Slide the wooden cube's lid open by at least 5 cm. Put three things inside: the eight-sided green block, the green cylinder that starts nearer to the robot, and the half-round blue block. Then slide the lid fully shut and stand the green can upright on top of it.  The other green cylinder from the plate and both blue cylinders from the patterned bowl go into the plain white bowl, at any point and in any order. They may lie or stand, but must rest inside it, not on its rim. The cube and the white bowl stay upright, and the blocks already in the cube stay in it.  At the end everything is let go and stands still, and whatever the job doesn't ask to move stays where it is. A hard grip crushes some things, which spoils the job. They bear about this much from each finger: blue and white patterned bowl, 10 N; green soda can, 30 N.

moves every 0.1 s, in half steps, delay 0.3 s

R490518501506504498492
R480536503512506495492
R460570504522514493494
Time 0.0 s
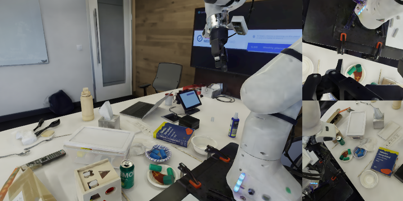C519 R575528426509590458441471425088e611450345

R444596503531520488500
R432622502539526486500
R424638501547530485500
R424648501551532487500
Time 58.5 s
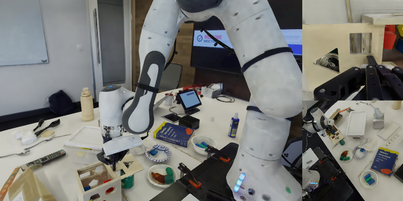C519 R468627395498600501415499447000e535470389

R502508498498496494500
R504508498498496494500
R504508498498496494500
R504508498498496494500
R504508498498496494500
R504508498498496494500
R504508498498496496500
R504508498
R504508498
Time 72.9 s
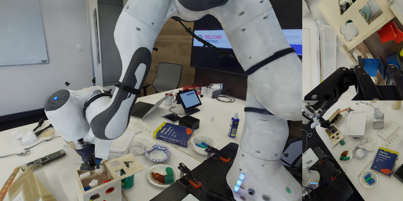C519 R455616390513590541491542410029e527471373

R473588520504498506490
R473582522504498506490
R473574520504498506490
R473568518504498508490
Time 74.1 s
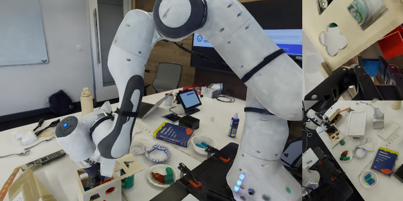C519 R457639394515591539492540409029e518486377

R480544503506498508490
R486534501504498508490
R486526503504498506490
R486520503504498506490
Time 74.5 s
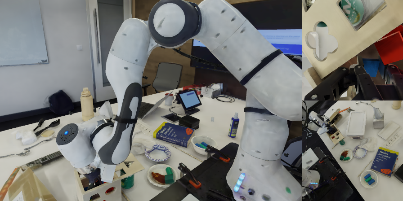C519 R456645394515591539492541409029e515490377

R484520505504498506490
R484520505504498506490
R484520505504498506490
R484520505504498506490
R486518503504500506514
R490514501502500504506
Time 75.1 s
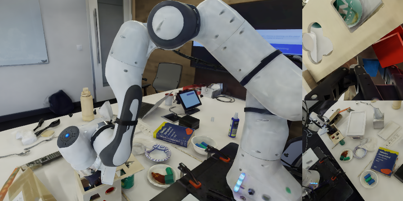C519 R457646394514591539492541409029e515491376

R492508500502500502506
R494502500
R498498502
hold
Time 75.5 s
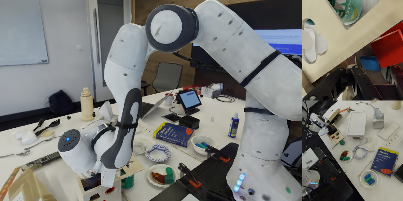C519 R455648394512590541492542410035e514493375

R502498502
R504498500
R504498500
R504498500
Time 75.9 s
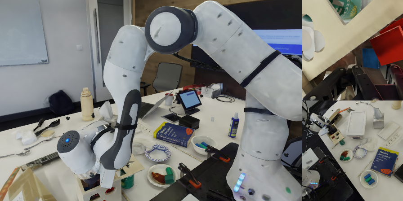C519 R455649394512590541491542410035e513493375

R504498500
R504498500
R504498500
R504498500
R504498500
R504498500
R504498500
R504498500
R504498500
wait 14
R500486500
R498470500
R498456498
R500446498
R502442496
R504442494
R503438488
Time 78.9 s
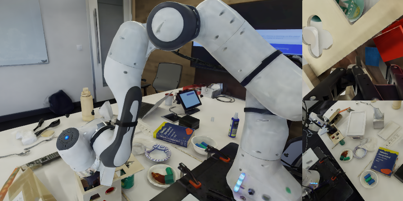C519 R454645394512590542491543410035e515491375

R503436482
R505424476494498496500
R504412474494498496500
R507404478494498496500
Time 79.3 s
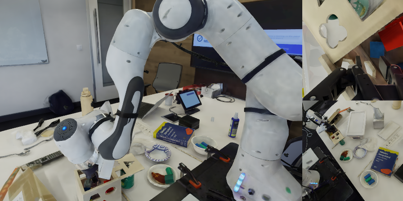C519 R453636394511590543490544411035e518484375

R509398481496498496500
R515414489489480487505
R522434495482462475505
R559466516474442466500
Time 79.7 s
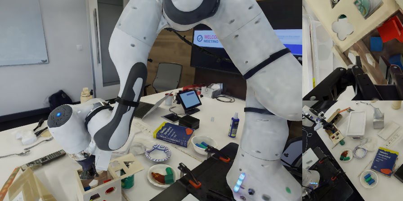C519 R452624391510590543490544411035e523477374

R590492535468428460500
R628512554466426462500
R648522561464430468500
R660526562466436476500
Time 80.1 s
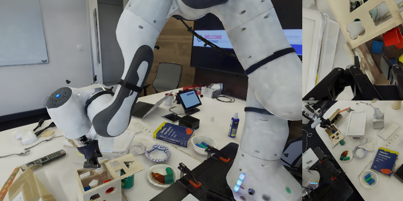C519 R457614392513590541513539409040e530469375

R662524562471440480500
R660524562473440484500
R654526565473440486500
R650532567469434484500
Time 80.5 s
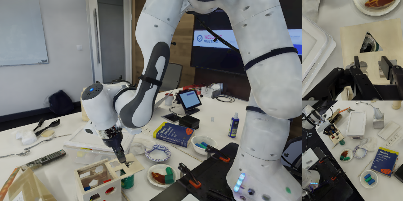C519 R479618403519593532548520414040e538464383

R646540567467428484500
R632554564463420484500
R620566561461416484500
R587576545461418484500
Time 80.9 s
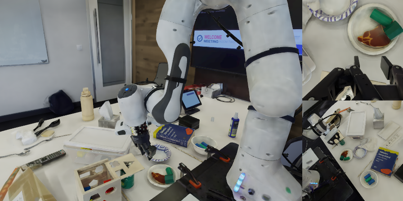C519 R505623413521594526573503431040e547461391

R558586533461422486500
R525584519465434490500
R501580516470442494500
R485568515478458499500
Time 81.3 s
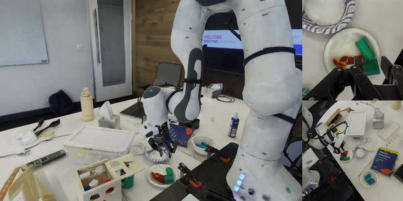C519 R526630422523595518593484466040e552463400

R479556513482468501500
R477542513488480505500
R477530511490488505500
R477522511494492506500
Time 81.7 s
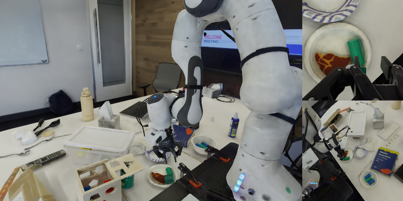C519 R530638423526596513597475492040e551469407

R479520511494494506500
R479518511494496506500
R479518511494496506500
R485516511496498504500
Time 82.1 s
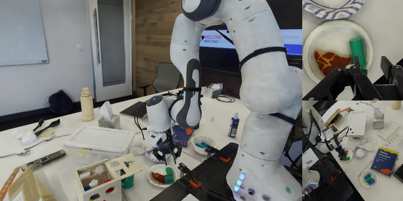C519 R530641423526596512597474499040e549472410

R490514507
R496510502
R498504500
hold
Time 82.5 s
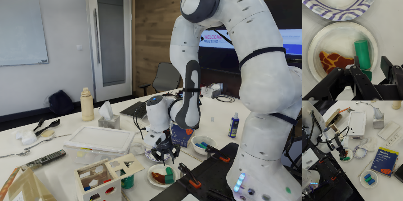C519 R528642424524597511597476501040e549473411

R502496500
R502494500
R502494500
R502494500
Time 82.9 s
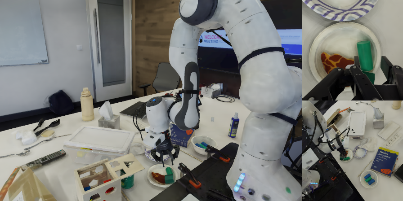C519 R527643424523597510597477501040e548474412

R500494500
R500494500
R500494498
R500494498
R500494498
R502494498
R502496498
R504496496
R504498498
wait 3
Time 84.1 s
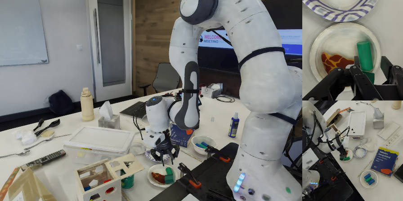C519 R527643424523597510597477501040e549474412

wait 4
R497518510496490504500
R493534520492480508500
R491550525492480508500
R493564522494484508500
R495574516494492506500
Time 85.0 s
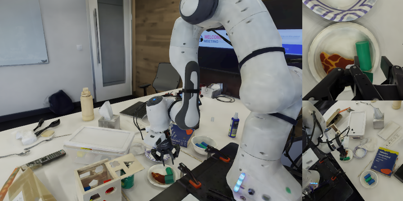C519 R528643424523597510597477502040e549474411

R496578508496496504500
R496574504
R494568502
R496552496
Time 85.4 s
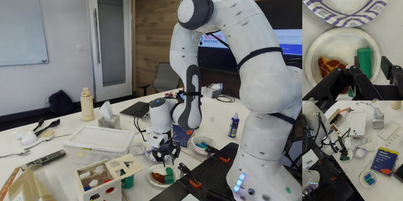C519 R529647428520598509597479511040e547478415

R497540488
R497528490
R496522492
R492520496
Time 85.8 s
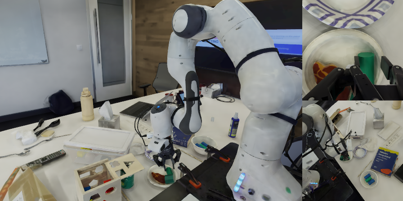C519 R530654428520598509597479512040e545484417

R492520498
R492520498
R492520498
R494518498498502502460
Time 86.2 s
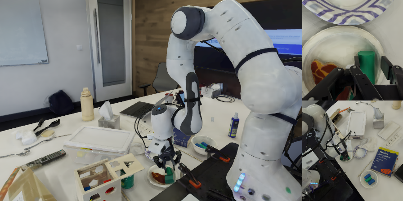C519 R530654427520598509597479512040e544485417

R496514498498502502460
R498510500500502502463
R500504500500500500471
R502502502500500500471
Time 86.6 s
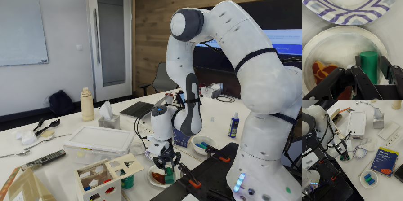C519 R529656427519598509597480512033e543486418

R502502502500500500471
hold
hold
hold
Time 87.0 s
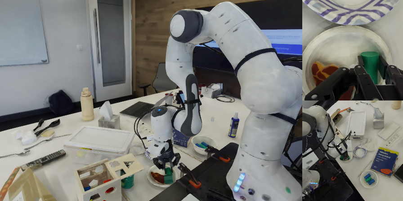C519 R529657426518598509598481512029e543487418

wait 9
R500480500500502500490
R498460498502506500490
R498416498506524502490
R500372498510540505490
R498334492517560509490
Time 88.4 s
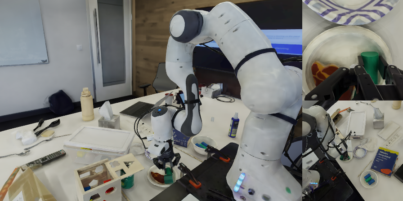C519 R529657427518598509598481511029e543486418

R499310484519572513490
R482318467523584513490
R469332452523590513490
R436362430523590513490
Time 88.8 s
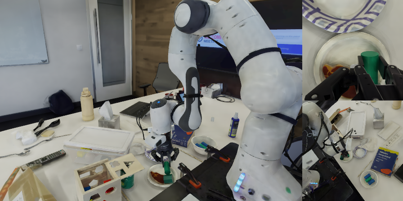C519 R525646428515598509599486490029e547477413

R411388413521588511490
R390416404519580511490
R378436401517574509490
R372454406515566509490
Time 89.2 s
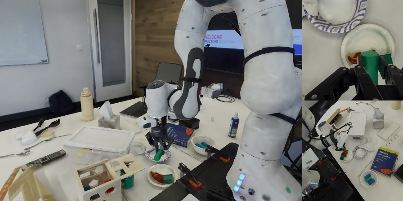C519 R515626424510599513585498448029e554462400

R365466414512560507490
R361476418512556507490
R357488418510554505490
R355498417508556508490
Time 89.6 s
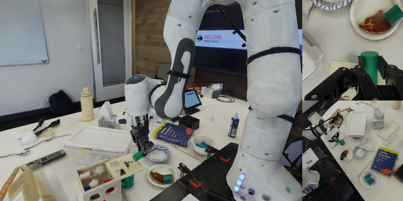C519 R494617409508598517560509421029e550458389

R353504415509560509490
R369510426509564511490
R386514435509568511490
R423516457507562510490
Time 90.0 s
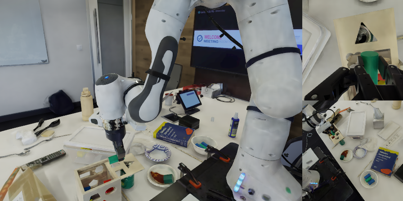C519 R471614397506598521536517408029e542462383

R452516475506554508490
R481510491504540504490
R498504498504530502490
R506496500504520500490
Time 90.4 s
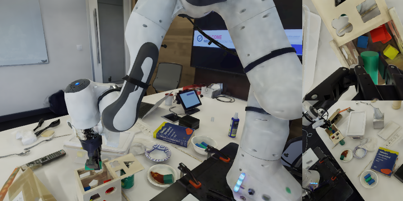C519 R453616387504597522504522403029e532468379

R510492499502512498490
R510488497502506496490
R510488495
R510488495
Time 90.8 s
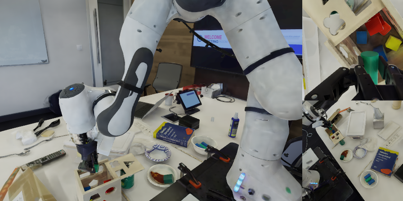C519 R451619387504597523489524403029e529471378

R512490495
R512490495
R510490497
R506490500
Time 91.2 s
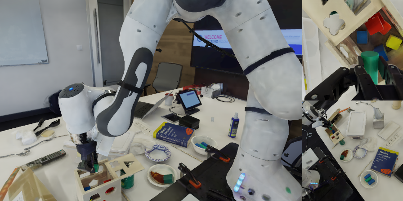C519 R451619387504597524488524404029e529471378

R504490502
R504490502
R504494502
R504496500
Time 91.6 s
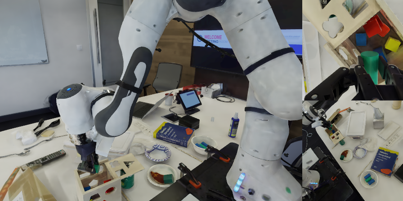C519 R452619386506597524487525404029e529471377

R506500500
R506502500
R506502500
R504500500
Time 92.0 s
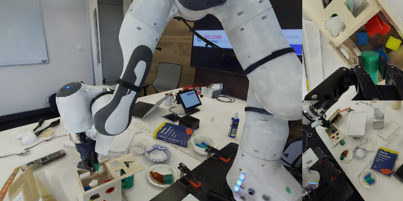C519 R451617386506597524487525404029e529470377

hold
hold
hold
hold
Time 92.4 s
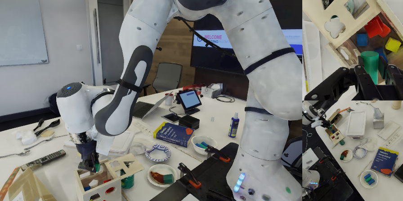C519 R452618386506597524488525404029e529470377

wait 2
R494520502
R488538505
R488558507
R486578507
R482586507
R479588509
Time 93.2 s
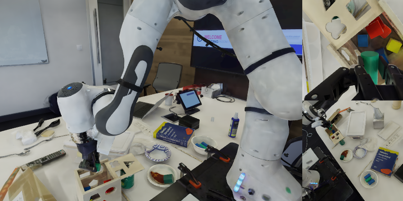C519 R453618387507597524488525404029e529470377

R477580511
R477574513
R477568513502500506490
R479564511502502506490
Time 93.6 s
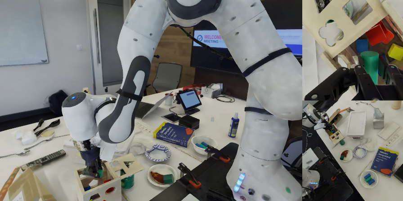C519 R454627388508597523489523403029e525475378

R481564511502502506490
R483564509504502506490
R482566507504502504490
R480566503
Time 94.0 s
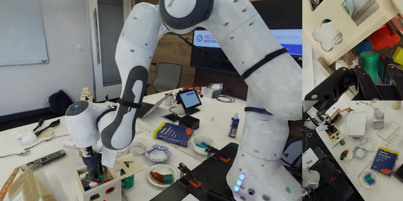C519 R454635390507597522489523403029e522480380

R480562501
R478558499502502506490
R484546497502502506490
R490534497504502506490
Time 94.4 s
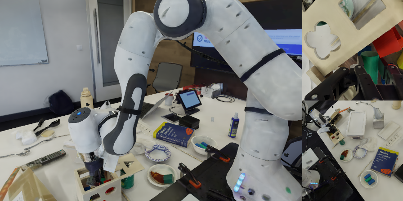C519 R455641391508597522489523403029e519485380

R492524496504500504490
R490520497504500504490
R488518497
R488518499
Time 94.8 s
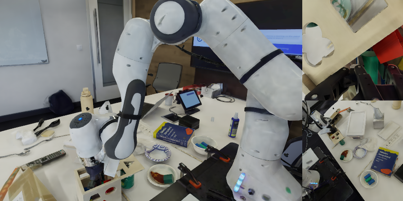C519 R455645391507597522489523403029e517488380

R488518499
R488518499
R488518499502502504514
R490514499502502504505
R492510500500502502505
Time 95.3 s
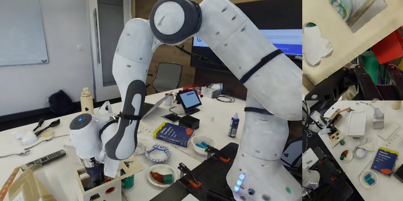C519 R455645391507597523489523403029e517488380

R496504502
hold
hold
R502496500
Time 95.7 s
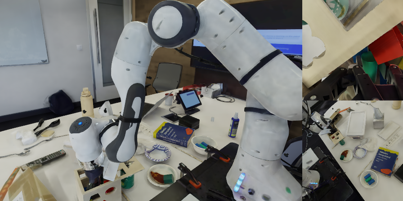C519 R454648391506597523488524404033e516490380

R504496500
R504498500
R504498500
R504498500
R504498500
R504498500
R504498500
R504498500
R504496498
R504498498
R502498496
R502498496
R502496496
R502496498
R502496498
R502496500
hold
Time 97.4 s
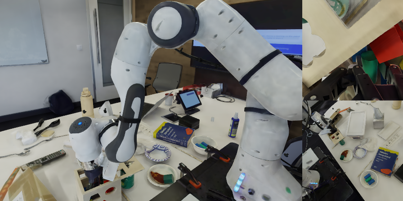C519 R454648391505597523488524404033e516490380

hold
hold
hold
hold
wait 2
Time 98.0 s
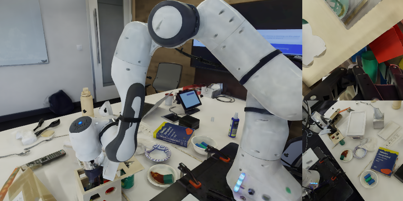C519 R454647391505597523488524404033e516490380

hold
hold
R500486500
R500470502
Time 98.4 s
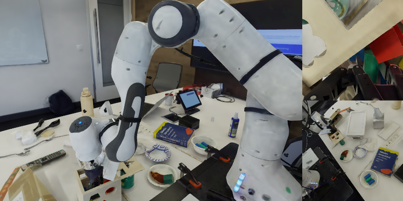C519 R454647391505597523488524404033e516490380

R498456498
R500446498
R500442494
R502442492
R501438488
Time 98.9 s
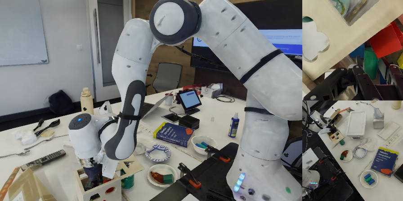C519 R453644390505597523487523404033e517487380

R501434484
R501420484
R503410486
R508400492500502496521
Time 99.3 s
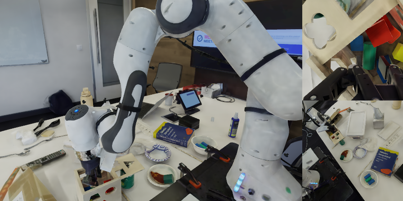C519 R452636389505597523488523404033e521482379

R512396495496504496521
R559422516487508491518
R604448536479512487509
R650478555479514485500
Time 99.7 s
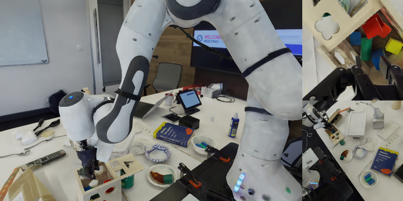C519 R451624386506597522487523403041e527474379

R672494566481512487500
R678500563483510491500
R674500556486510495500
R670504554486510495500
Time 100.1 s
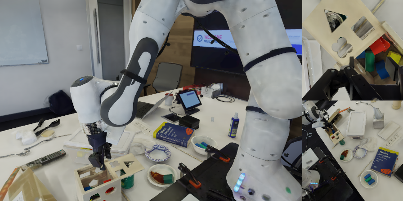C519 R462616390512598514483516403055e535466382

R665508552484512495500
R659526552482512493500
R652544555481514491500
R623570549481516491500
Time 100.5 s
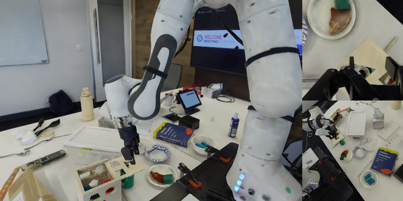C519 R493618401522598503478508403055e547460388

R597590542479516489500
R554602527481514491500e451574581
R523610519483512491500e439588580
R495596514488510495500
